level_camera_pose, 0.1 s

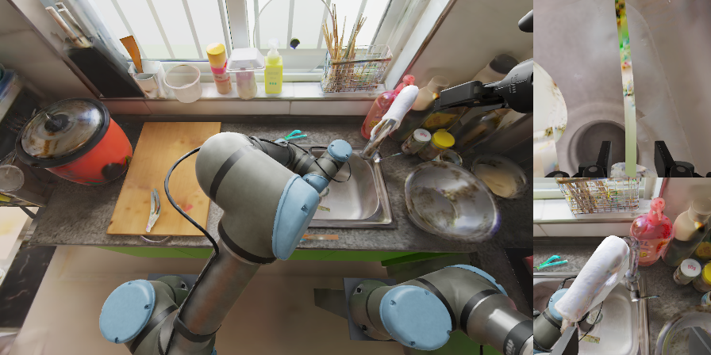R 374 332 318, 0 85 52, 100 1 -2, 88. L 192 904 400, -13 99 4, 33 0 94, 39. Camera 941, -1 90 44, 100 2 0
R594583329500585552600501498088 L548726350487599504533500594039

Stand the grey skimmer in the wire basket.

L548729350487599504533500594038
